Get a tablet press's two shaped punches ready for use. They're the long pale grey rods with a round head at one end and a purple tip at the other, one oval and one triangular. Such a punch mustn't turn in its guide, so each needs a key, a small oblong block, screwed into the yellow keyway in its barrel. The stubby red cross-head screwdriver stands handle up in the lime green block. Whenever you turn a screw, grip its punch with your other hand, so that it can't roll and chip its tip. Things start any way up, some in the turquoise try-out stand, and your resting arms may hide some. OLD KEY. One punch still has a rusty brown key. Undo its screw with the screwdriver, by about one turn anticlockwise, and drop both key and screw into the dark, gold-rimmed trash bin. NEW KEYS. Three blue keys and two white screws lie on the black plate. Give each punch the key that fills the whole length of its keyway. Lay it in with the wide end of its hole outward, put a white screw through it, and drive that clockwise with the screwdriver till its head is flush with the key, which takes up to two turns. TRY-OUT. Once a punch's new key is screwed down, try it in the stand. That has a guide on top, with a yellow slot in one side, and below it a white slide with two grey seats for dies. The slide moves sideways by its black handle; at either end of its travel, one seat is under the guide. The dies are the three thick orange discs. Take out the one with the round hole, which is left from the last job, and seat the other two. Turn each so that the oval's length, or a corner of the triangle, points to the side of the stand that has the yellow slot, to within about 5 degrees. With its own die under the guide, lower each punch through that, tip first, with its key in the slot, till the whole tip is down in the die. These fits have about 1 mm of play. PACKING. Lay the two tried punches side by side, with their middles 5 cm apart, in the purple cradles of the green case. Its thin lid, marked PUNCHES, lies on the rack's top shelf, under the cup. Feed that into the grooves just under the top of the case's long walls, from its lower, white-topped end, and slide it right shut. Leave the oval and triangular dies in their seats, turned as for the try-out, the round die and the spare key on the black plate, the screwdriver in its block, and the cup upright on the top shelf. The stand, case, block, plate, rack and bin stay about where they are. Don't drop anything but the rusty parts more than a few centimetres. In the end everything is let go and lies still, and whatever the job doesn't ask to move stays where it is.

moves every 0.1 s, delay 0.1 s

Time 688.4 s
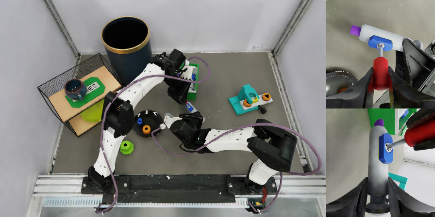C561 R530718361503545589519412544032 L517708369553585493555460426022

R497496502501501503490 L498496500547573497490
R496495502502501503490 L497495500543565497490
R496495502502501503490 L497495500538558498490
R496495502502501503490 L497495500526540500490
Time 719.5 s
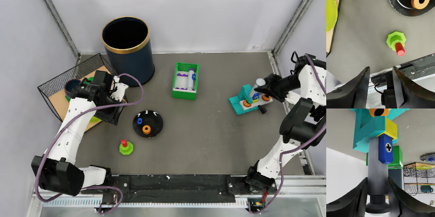C561 R597700382462589524449502414032 L442696344511596524590501456039

R500509501
R500508501
R500509500
R500509501
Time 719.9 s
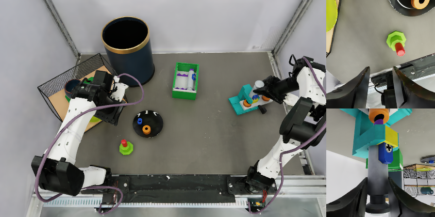C561 R597703382462589524449502414032 L442696344511596524590501456039

R500509501
R500509501
R500507501
R500505501
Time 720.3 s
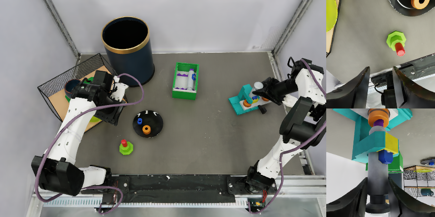C561 R597706382462589524449502414032 L442696344511596524590501456039

R500504500
R500504500
R500504500
R500504500
R500504500
R500504500
R500504500
R500504500
R500504500
R500504500
R500504500
R500503500
R500503500
R500499500
R500494500498500500490
R500494500
R500494500
R500493501
R500493501
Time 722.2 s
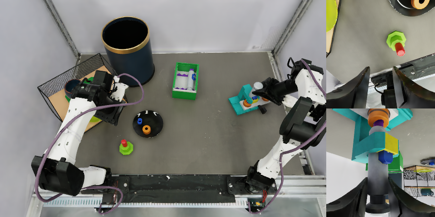C561 R597706382462589525449502414032 L442696344511596524590501456039

R500497501
R501500501
R500502500
hold
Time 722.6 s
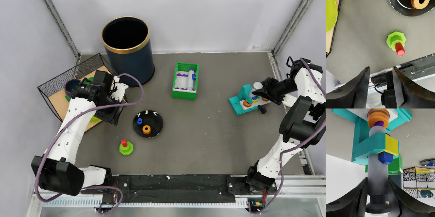C561 R597706382463590523450501413032 L442696344511596524590501456039

hold
hold
hold
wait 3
R500498500
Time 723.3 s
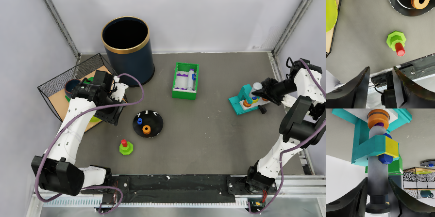C561 R597707382463590523450501413032 L442696344511596524590501456039

R500497500
R500497500
R500500500
R500503500
R500504500
R499505500
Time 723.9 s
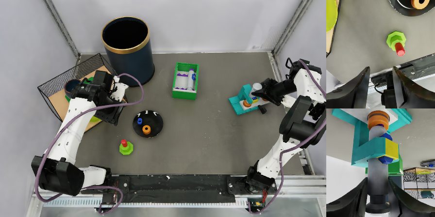C561 R597708382463590523450501414032 L442696344511596524590501456039

R499506501
R499505501
R500504500
R500504499
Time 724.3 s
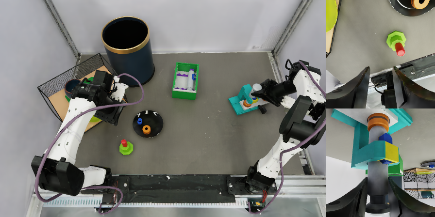C561 R597709382462590523449501414032 L442696344511596524590501456039

R499504499
R499504500
R499504500
R499504500
R499504500
R500504499
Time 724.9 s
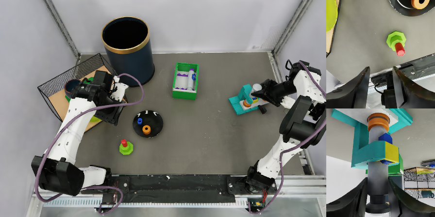C561 R597709382462589524449501414032 L442696344511596524590501456039

R500504500
R500504500
R500504500
R500504500
R500504500
R499502500499501500490
R499500500
R499500500499502500514
R499500500499501500508
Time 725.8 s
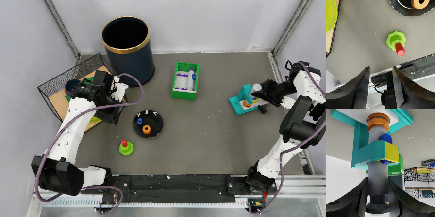C561 R597709382462589524448501414032 L442696344511596524590501456039

R499500500500501500507
R499497500
R498497499
R498495499
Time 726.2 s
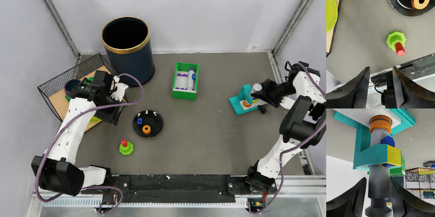C561 R597710383463589525448502415039 L442696344511596524590501456039

R498495498
R498496498
R498496498
R498496499503501507500
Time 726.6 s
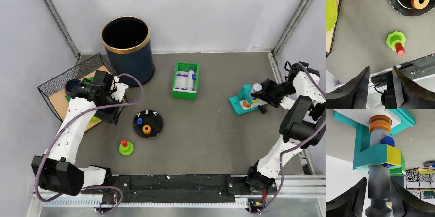C561 R597710383462589525447502415039 L442696344511596524590501456039

R498496500508502513500
R498496501512504519500
R499497501515505523500
R502493503518506523500
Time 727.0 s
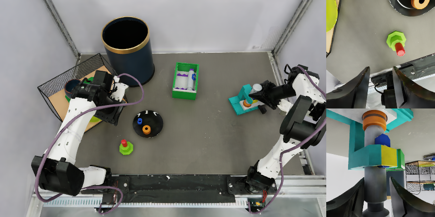C561 R596712382449580532444497417039 L442696344511596524590501456039

R500491504520505523500
R499490505517503517500
R499489505513501510500
R500489504510500505500
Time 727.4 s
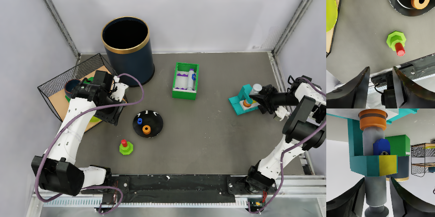C561 R596712382440569541441497419039 L442696344511596524590501456039

R502490503508500503500
R502492501506500502500
R503493501505500502500
R502495500505500501500
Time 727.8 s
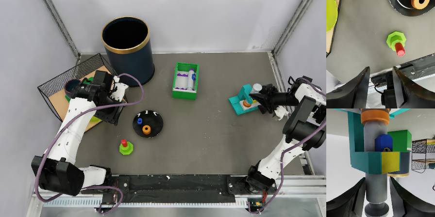C561 R595710383439566543441499419039 L442696344511596524590501456039

R501496500504500501500
R502498500
R502498500
hold
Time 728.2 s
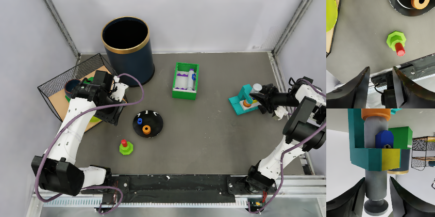C561 R595709383438564546441501419039 L442696344511596524590501456039

hold
R500500500499500499461
R500500500499500499461
R500501500499500500469
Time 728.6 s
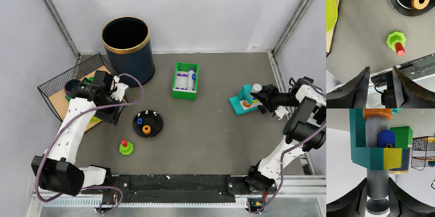C561 R596709383438564546441502419032 L442696344511596524590501456039

R500500500499500500469
R500500500499500500469
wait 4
R500495500
R500490500
R500485500
R500480500
R500476500
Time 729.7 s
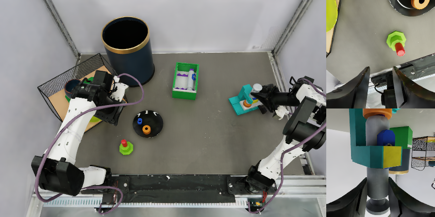C561 R596708383438565545441500419032 L442696344511596524590501456039

R499473500
R499471500
R498470500
R499470500
